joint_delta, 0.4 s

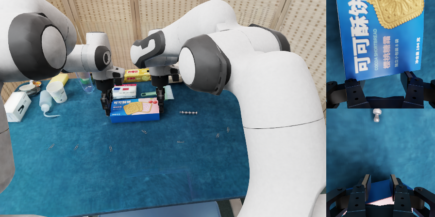R joints 13 49 7 -83 2 106 62, 573 -34 37, -43 -1 -90, -90 -1 43, 28. L joints -2 38 -3 -101 0 119 39, 568 198 39, -35 0 -94, -94 -2 35, 50. Camera -52 -32 728, 67 -1 -74, -3 -100 -1

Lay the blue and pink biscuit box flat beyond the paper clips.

R497500499496501507495499 L503505501501499505506499
